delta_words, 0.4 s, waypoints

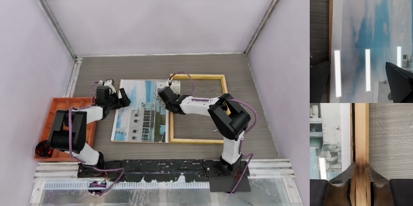R 71 927 524, 2 72 70, 100 1 -4, 15. L -210 919 534, 26 65 72, 93 -37 -1, 88. Camera 954, -2 87 50, 100 2 0

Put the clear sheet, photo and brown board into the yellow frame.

R right 7 down 13 near 10 tipnear 3 tipright 1 close 14 L right 17 near 4 tipnear 2 cw 1 tipright 5 close 1
